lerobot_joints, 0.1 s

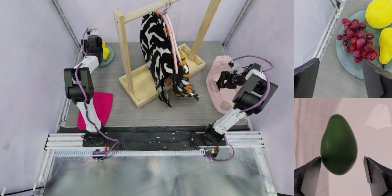R joints -37 103 67 -41 -41 -37, 330 -425 61, 53 42 -73, 22 -90 -37, 70. L joints 2 113 81 7 -27 9, 547 405 158, 79 48 -37, 37 -87 -33, 68. Camera -193 33 902, 46 1 -89, 0 -100 -1
{"right_j1.pos": -36.6, "right_j2.pos": 102.8, "right_j3.pos": 67.3, "right_j4.pos": -40.6, "right_j5.pos": -41.1, "right_j6.pos": -36.7, "right_grip.pos": 81, "left_j1.pos": 1.9, "left_j2.pos": 112.5, "left_j3.pos": 81.4, "left_j4.pos": 6.6, "left_j5.pos": -27.0, "left_j6.pos": 8.9, "left_grip.pos": 79}

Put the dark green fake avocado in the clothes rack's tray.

{"right_j1.pos": -35.1, "right_j2.pos": 105.0, "right_j3.pos": 68.1, "right_j4.pos": -41.2, "right_j5.pos": -41.4, "right_j6.pos": -37.5, "right_grip.pos": 81, "left_j1.pos": 1.9, "left_j2.pos": 112.5, "left_j3.pos": 81.4, "left_j4.pos": 6.6, "left_j5.pos": -27.0, "left_j6.pos": 8.9, "left_grip.pos": 79}
